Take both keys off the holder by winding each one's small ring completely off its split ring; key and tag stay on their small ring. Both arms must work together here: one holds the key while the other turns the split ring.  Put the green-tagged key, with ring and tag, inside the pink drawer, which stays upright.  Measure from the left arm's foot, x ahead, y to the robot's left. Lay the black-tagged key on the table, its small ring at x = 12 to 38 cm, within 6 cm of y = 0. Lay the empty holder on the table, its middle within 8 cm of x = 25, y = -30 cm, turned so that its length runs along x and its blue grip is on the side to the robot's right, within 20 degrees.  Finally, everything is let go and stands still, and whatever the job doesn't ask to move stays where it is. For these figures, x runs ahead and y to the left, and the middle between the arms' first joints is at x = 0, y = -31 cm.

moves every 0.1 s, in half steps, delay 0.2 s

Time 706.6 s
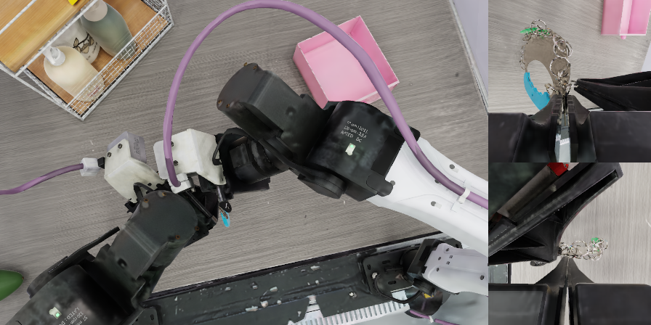C580 R487634267429568482476501597002 L487637263523573564574444537005

R490508527510506500499 L530474492503510484496
R490508527510506500499 L530474492503510484496
R490508527508506500499 L530474492503510484496
R490506527510506500499 L530474492503510484496
R490508527508506500499 L530474492503510484496
R490506527510506500499 L530474492503510484496
R491504531510506500499 L525482487501510488496
R491500533512508502499 L518490481496510491496
R492496537514508503499 L513498478493510494496
R491492541516510503499 L508506473490510498496
R493488543517510506499 L501512467487508501496
R494484548517512506499 L496520462485508505496
R494482550519512506499 L491528457480508508496
R495478554521514508499 L485534454479508510496
R494474556521514508499 L482538451477508513496
R496472558523516509499 L478542448474508515496
R495470560523516509499 L475548446474508517496
R495468562525516509499 L473550443472508519496
R496468567525518509499 L469554442472508519496
R496464567527518510499 L468558440469508520496
R496464569526518512499 L466560438469508522496
